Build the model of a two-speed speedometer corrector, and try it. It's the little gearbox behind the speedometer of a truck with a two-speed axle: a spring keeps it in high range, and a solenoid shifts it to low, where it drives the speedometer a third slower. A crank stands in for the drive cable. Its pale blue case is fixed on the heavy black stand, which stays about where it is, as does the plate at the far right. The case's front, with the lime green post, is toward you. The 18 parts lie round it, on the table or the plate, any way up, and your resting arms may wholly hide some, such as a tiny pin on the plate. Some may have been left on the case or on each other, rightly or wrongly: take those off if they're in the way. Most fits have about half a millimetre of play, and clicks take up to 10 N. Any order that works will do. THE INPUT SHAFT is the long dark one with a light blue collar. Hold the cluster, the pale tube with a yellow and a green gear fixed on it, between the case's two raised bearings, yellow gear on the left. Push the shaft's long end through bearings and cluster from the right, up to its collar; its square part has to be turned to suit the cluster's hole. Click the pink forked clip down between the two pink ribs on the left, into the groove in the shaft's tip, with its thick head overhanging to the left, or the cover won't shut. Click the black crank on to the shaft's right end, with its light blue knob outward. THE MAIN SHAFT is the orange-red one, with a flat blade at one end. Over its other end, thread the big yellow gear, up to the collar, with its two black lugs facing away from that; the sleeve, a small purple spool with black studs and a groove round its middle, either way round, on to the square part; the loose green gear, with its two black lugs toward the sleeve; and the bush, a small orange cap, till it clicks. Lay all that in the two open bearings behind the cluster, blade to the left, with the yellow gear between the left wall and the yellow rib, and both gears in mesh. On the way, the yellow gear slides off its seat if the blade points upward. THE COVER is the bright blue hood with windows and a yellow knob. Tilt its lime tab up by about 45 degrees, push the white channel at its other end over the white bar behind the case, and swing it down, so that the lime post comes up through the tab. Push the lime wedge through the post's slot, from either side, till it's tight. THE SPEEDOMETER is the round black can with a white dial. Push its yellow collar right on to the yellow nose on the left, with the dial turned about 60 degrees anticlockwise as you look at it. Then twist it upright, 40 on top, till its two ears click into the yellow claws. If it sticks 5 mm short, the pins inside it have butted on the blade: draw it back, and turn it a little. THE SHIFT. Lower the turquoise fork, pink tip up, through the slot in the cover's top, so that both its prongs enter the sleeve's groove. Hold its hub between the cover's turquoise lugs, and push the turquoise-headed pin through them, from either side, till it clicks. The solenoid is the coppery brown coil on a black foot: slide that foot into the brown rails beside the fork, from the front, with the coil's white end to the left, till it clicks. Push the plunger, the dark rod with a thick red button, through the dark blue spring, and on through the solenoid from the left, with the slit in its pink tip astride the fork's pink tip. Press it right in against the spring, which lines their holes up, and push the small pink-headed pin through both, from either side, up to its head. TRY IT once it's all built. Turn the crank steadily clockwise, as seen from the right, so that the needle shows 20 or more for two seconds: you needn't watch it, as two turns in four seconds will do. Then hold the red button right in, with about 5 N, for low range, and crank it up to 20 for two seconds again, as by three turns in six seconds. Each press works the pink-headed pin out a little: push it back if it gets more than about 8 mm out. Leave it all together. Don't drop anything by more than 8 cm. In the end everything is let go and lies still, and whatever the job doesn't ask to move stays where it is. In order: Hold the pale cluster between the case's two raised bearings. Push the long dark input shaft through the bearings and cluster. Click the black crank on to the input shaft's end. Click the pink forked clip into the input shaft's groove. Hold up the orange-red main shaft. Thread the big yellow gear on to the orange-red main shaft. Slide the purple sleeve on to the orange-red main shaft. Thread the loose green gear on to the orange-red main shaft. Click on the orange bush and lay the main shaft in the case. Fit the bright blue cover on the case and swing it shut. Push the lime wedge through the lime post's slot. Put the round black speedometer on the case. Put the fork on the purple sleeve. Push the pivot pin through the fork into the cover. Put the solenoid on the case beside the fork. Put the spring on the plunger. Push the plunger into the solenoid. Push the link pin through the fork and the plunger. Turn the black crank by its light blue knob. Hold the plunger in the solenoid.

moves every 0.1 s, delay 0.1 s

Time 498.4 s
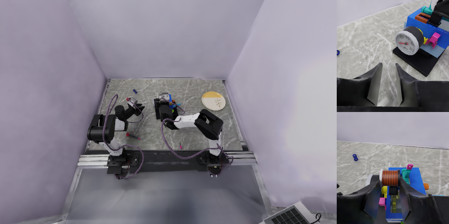C557 R486684405485502599599500515034 L454702400562508578578499438027

R500500510
R500500500500500500490
hold
hold
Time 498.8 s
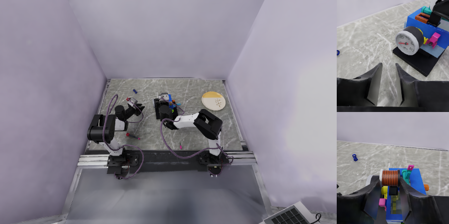C557 R486684405485502599599498516034 L454702400562508578578499438027

hold
R501500499
R501500497
R502500496
R503500494499499501490
R503500495
R504500496
R504500496
R504500496
R504500496
R504500496
R504500496
R504501497
R502500498
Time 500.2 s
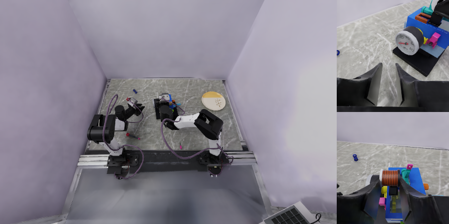C557 R487684405484502599599500516034 L454702400562508578578499438027

hold
hold
hold
R499500501
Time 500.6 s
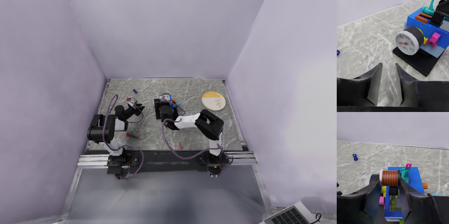C557 R487684405484503599599500516034 L454702400562508578578499438027

R498499502
R498499501
R498499501
R498499501
R498499502
R498499502
R498499501
R498499501
R498499501
hold
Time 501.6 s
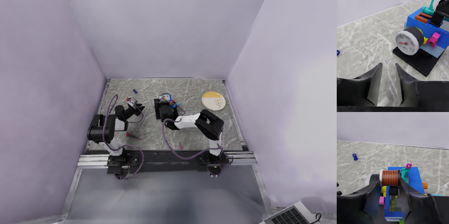C557 R487684405484503599599499516034 L454702400562508578578499438027

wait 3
R499499501
R500499501
hold
hold
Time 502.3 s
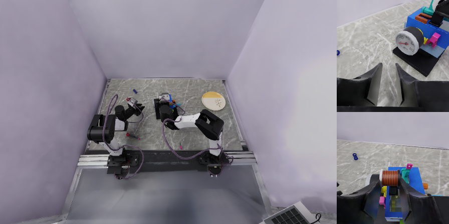C557 R487684405484503599599499516034 L454701400562508578578499438027

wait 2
R500500501
R501501502502500501490
R501501503
R501501504
R500504504
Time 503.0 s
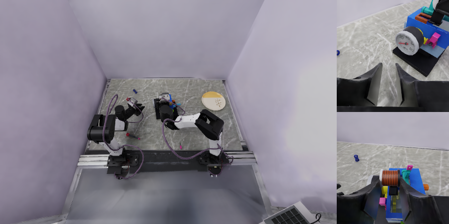C557 R487682405483501599599501517034 L454701400562508578578499438027

R501506505
R501506508
R501504511501501499490
R501503512
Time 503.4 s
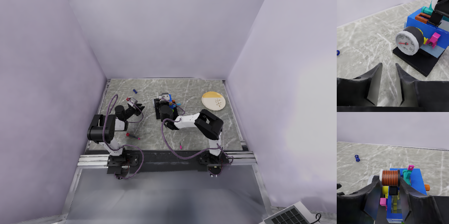C557 R486683405483501599599500517034 L454701400562508578578499438027

R500500500500500500490
R500500500500500500490
hold
hold
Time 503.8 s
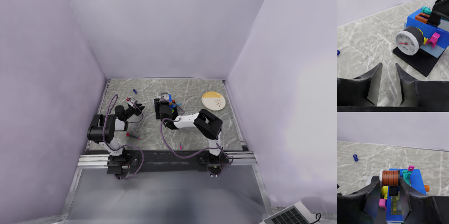C557 R486684406484501599599499516034 L454701400562508578578499438027

R501499497
R502499495
R503499494
R505500494
R505499494
R505500494
R505500494
R505500494
R505500494
R505500494
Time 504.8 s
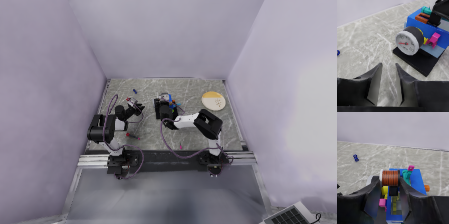C557 R486684405483501599599499517034 L454701400562508578578499438027

R504500495
R503500497
R502500499
hold
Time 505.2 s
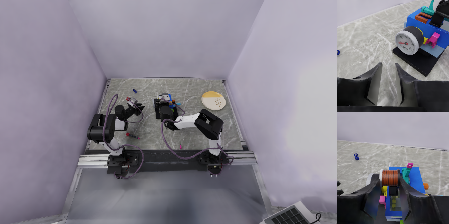C557 R487684404483501598598499517034 L454701400562508578578499438027

hold
hold
hold
R501499503
R501499505499501501490
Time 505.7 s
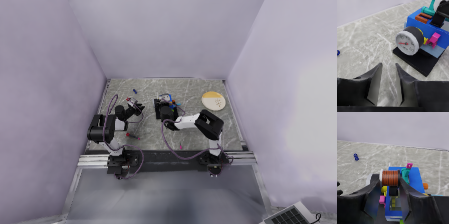C557 R487684404483501599599499517034 L454701400562508578578499438027

R501499505
R500499504
R499499503
R498499503
R498499503
